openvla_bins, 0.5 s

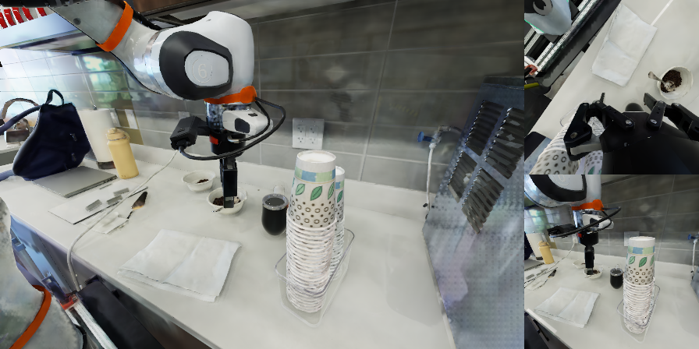R -83 53 488, -9 89 44, -21 -45 87, 88. Camera 456, -3 -91 -42

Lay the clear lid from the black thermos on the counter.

163 131 158 125 170 139 254
